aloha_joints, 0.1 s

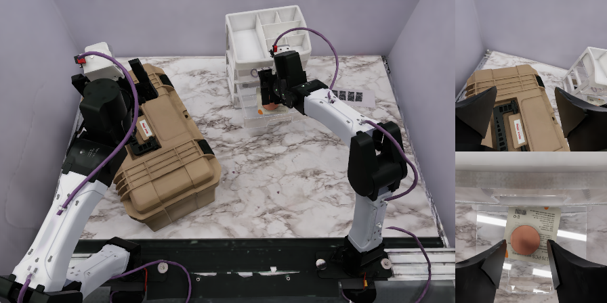R joints 24 112 90 -18 9 7, 497 -114 135, 74 15 -65, 20 -98 0, 60. L joints -19 59 68 -15 -28 -14, 343 264 384, 98 16 -8, 17 -97 19, 87. Camera -165 41 952, 49 -1 -87, -2 -100 0
[-0.331, 1.027, 1.195, -0.258, -0.485, -0.236, 1.00, 0.415, 1.956, 1.574, -0.320, 0.163, 0.125, 0.69]

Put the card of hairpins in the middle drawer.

[-0.331, 1.027, 1.195, -0.258, -0.485, -0.236, 1.00, 0.362, 1.906, 1.664, -0.441, 0.133, 0.085, 0.69]
